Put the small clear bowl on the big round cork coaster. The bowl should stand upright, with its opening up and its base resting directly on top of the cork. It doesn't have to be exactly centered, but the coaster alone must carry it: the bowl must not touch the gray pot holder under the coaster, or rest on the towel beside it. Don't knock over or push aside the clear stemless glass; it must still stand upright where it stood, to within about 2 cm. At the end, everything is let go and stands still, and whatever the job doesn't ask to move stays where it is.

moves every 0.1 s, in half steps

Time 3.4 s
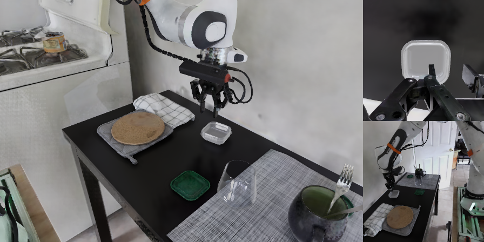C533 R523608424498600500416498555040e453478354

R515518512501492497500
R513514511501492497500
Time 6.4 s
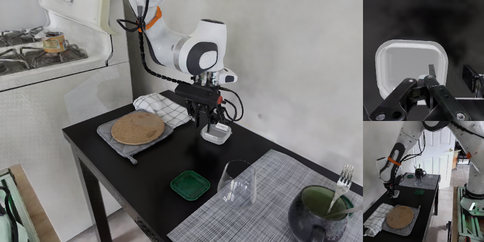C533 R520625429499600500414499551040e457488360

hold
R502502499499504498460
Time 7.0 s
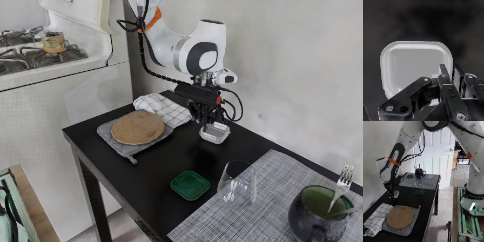C533 R521626429500600500415500553010e457488361

R500500500500500500489
R500500500500500500492
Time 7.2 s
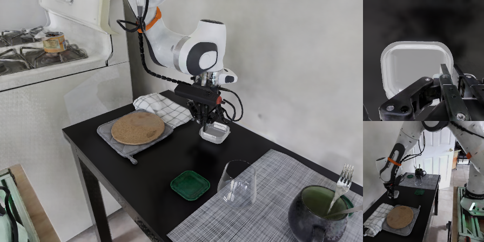C533 R521626429500600500415500553008e457488361

R500500500500500500492
R500500500500500500492
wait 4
R500488500
R500476500
R499452498
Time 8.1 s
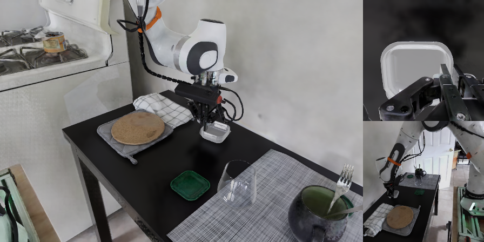C533 R521625430500600500415500553008e457488361

R496430498
R491414494
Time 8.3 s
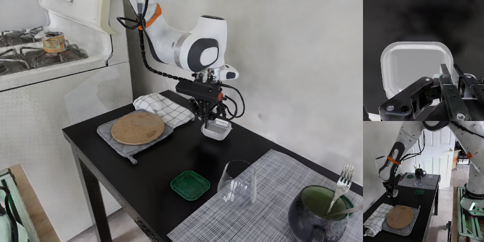C533 R522622431501600501415501553008e456486360

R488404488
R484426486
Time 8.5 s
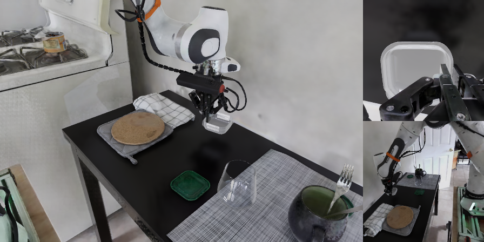C533 R523616431502600501415501553008e455484359

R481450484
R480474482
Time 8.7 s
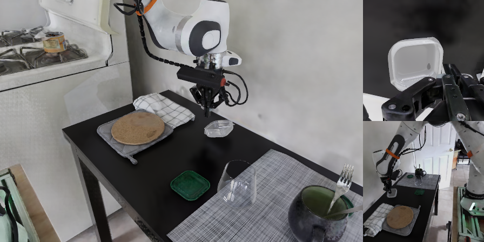C533 R523613431502600501415501553001e454482358

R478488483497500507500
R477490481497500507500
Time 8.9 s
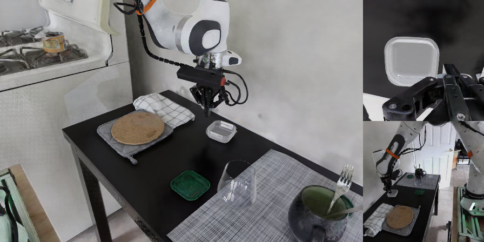C533 R523613431502600501415501553000e454482358

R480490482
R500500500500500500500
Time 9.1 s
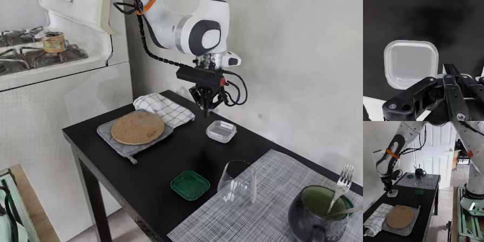C533 R522613430501600500415501553000e454482358

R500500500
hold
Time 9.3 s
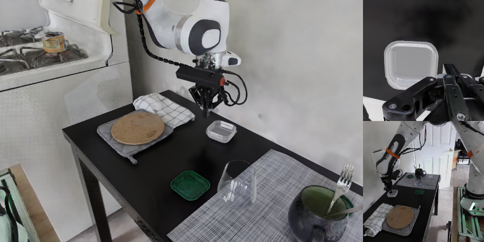C533 R522613430501600500415501553000e454482358

hold
R508504505500500500535
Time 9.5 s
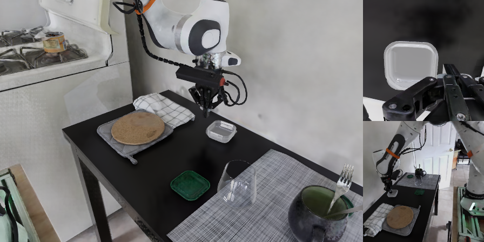C533 R522613430501600500415501553001e454482358

R514508508500502500535
R518518510501502502538
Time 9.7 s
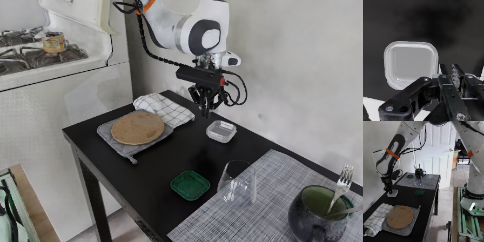C533 R522613430501600500415501553011e454482358

R524528513501502502529
R524542513501502502521
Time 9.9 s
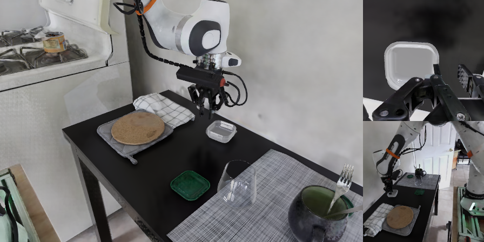C533 R522613430500600500415501553032e454482358

R524550516501502502512
R522552517
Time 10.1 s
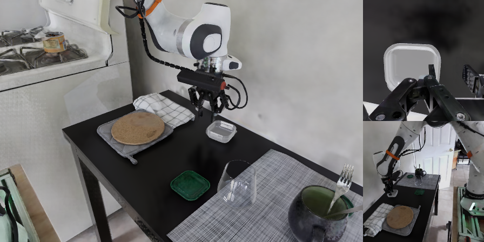C533 R523616429500600499416500554040e455484359

R521544520
R521538520
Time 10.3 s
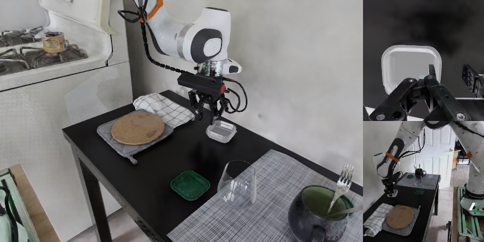C533 R523619429499600498416500554040e456485360

R521534520
R520532518
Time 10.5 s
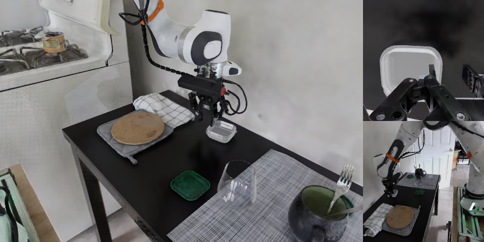C533 R523620430499600498416500554040e457486360

R520532518
R519530516
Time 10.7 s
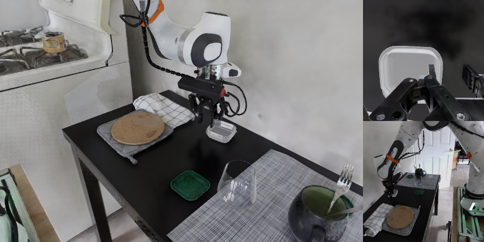C533 R523621430499600498416500554040e457487360

R519530516
R519526516
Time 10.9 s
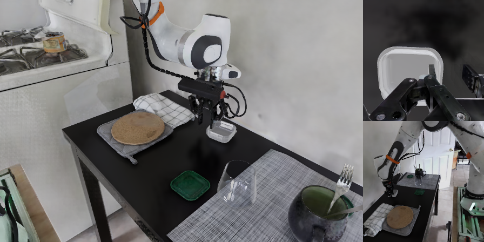C533 R523623430499600498416500554040e457488361

R519522516
R519518516
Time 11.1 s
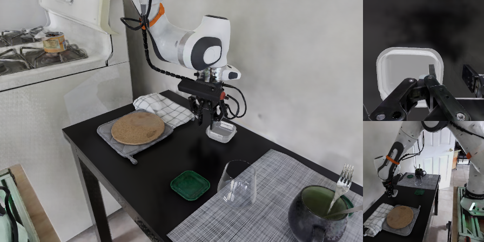C533 R523623430499600498416500554040e458488361

R519516516
R519514516
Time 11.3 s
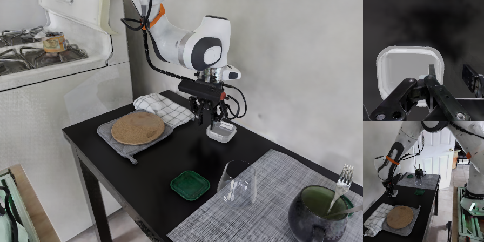C533 R523624430499600499416500554040e458489361

R517514513
R512512509502502499460
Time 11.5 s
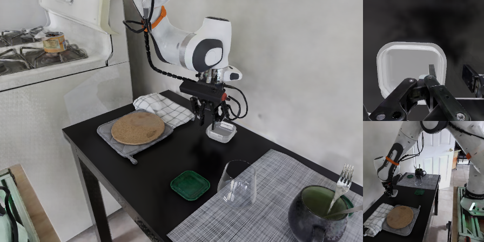C533 R525625431500600500416500554039e459490362

R506506506502502499460
R502502503500500500462
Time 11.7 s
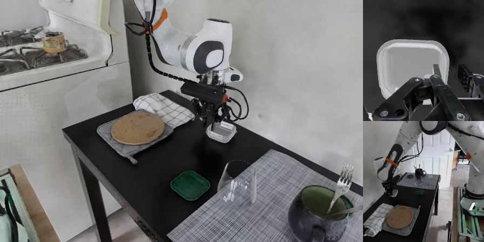C533 R526626432500600500416500554024e459491362

R498496501501500502472
R497496499501500502481
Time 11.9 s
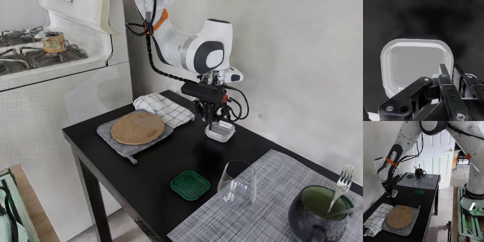C533 R526626432500600500416500554009e459491362

R496496498501500502490
R496496498500500500492
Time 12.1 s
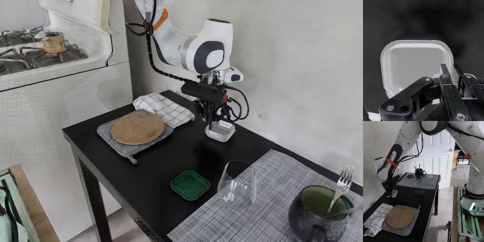C533 R526626432500600500416500555008e459491362

R496496498500500500492
R496496498500500500492
R496496498
R496496498
R496496498
R496496498
R495496496
R495496496
R495496496
R496496498
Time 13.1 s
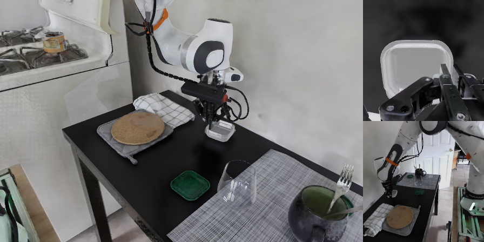C533 R526625432500600500416500555008e459491362

R496498498
R496498498
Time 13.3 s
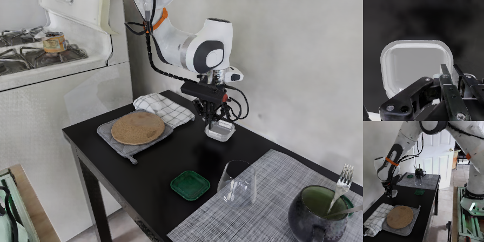C533 R526625432500600500416500555008e459491362

hold
hold
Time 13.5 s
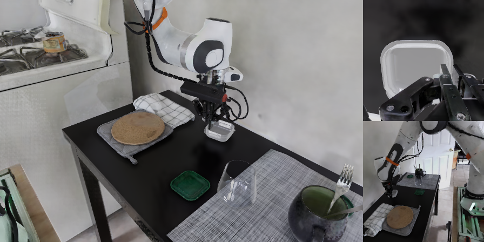C533 R525625431500600500416500555008e459490362

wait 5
R499490503
R498478501
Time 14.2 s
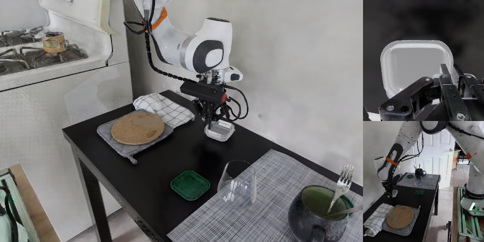C533 R525625432500600501416500555008e459490362

R496454500
R491434496
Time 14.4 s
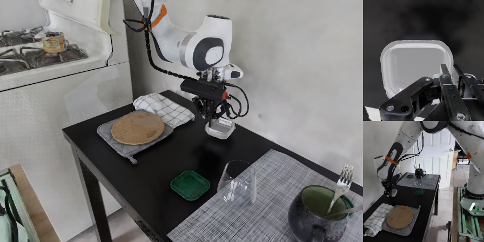C533 R526622432501600502416500554008e458489361

R484422493
R478418488
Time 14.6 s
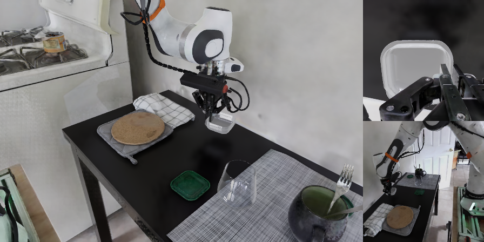C533 R525616433502600502416500554008e456486359

R480442486496500505492
R483466487496500505492
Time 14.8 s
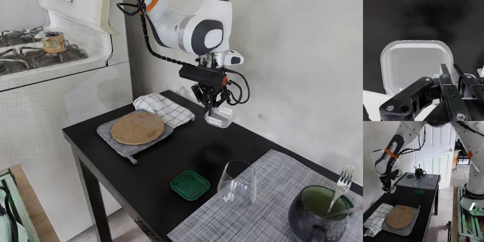C533 R524611433501600502416500554008e455483358

R488488488495500503492
R491500489
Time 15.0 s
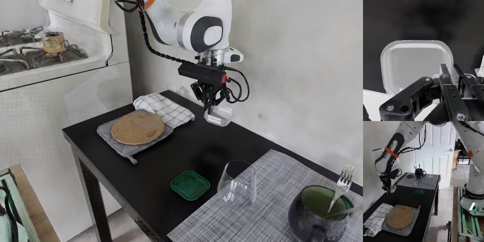C533 R524610432501600502416500554008e454482357

R493502493
R496500493
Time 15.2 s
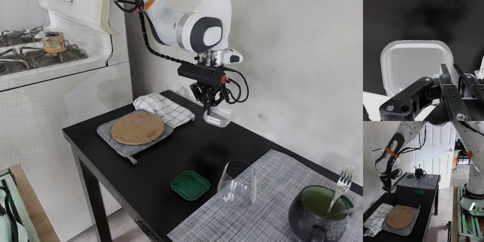C533 R523611432500600501416500554008e454482357

R500498496
R501498497
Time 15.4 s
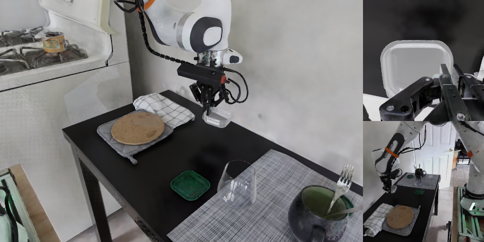C533 R523611431500600501416499554008e454482357

R502498499
R504498500
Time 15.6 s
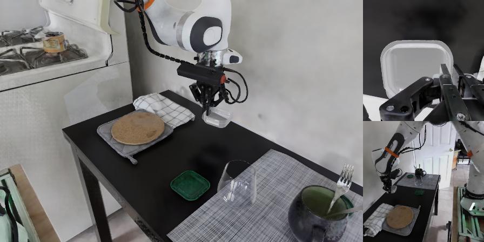C533 R522611431500600500416499554008e454482357

R506498501
R506498501
R506500501
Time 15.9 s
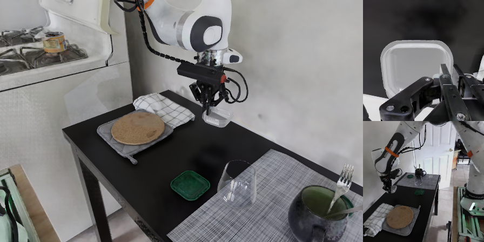C533 R523610431500600500416499554008e454482357

R504500500
R504502500
R504502500
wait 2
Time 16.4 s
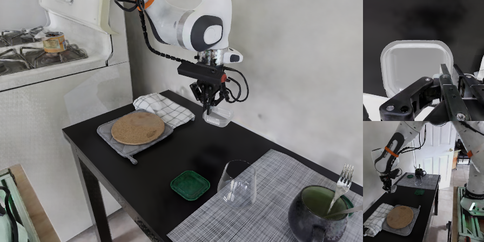C533 R523610431500600500416500554008e454482357

hold
hold
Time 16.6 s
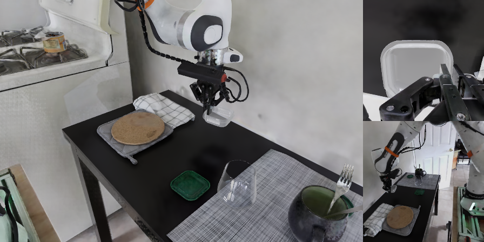C533 R523610431500600500416500554008e454482357

hold
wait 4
R470502504
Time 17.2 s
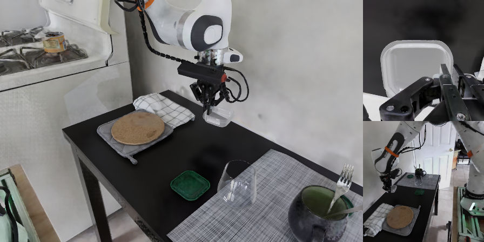C533 R523610431500600500416500554008e454482358

R440500506
R439500504
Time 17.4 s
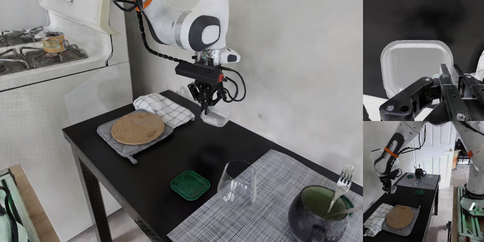C533 R520611432500600499416500554008e453482358

R423496500
R414488497
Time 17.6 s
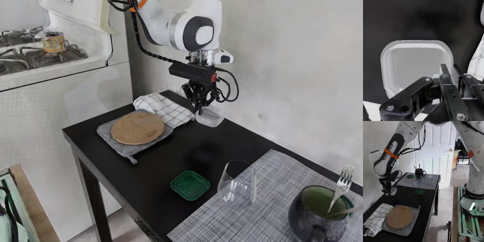C533 R515612434499600498416500554008e451481359

R404484493
R394480492
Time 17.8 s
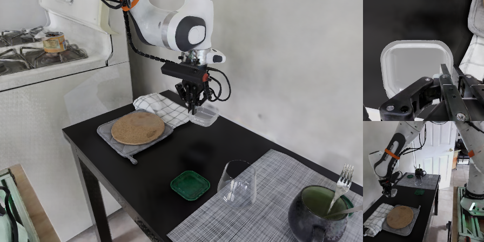C533 R509612434499600498416500554008e449479359

R390480492
R392480491
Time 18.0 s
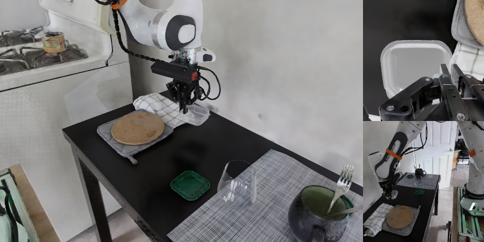C533 R502612435499600498416500554008e446477358

R390480490
R392480489
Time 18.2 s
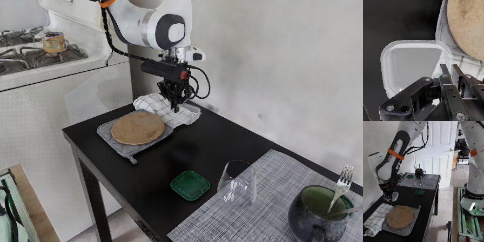C533 R494611436499600498416500554008e443475358

R395482489
R395482489
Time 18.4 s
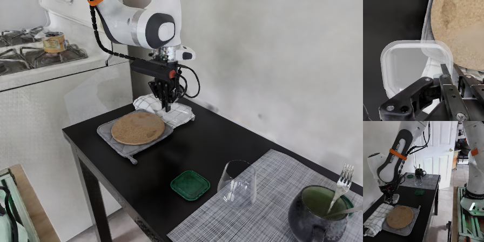C533 R487611436499600498416500554008e440473357

R393482490
R395482489506500499492
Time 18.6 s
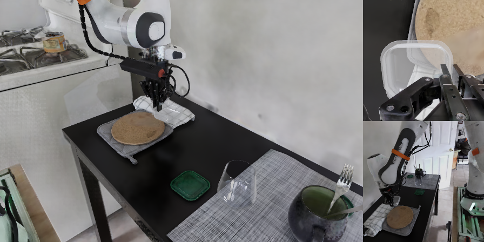C533 R479611437499600498416500554008e437471357

R395486489506500499492
R397490488505500497492
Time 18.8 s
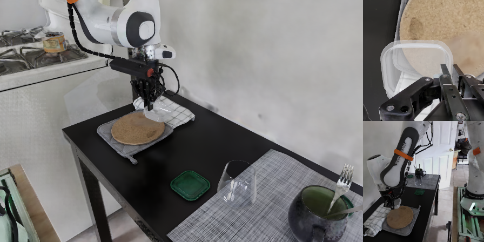C533 R472610437499600498416500554008e434470356

R401496488505500497492
R414514489505500497492
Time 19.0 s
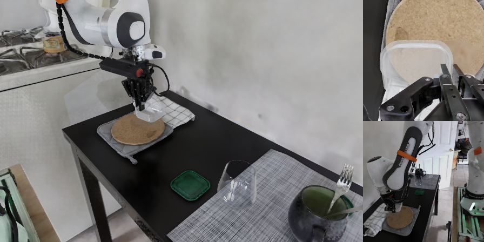C533 R464611438499600498416500554008e432469356

R425532489506500499492
R450540488506500499492
